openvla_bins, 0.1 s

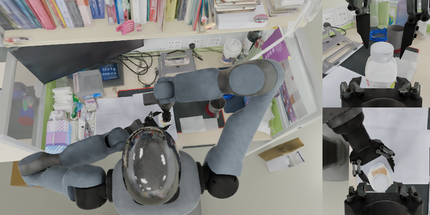R 20 36 1179, 1 34 94, -12 -93 34, 60. L 23 57 1262, 69 -27 67, 57 77 -28, 79. Camera 1299, -1 -34 -94

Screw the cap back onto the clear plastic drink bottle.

129 127 127 129 130 128 184 127 128 128 128 127 127 254
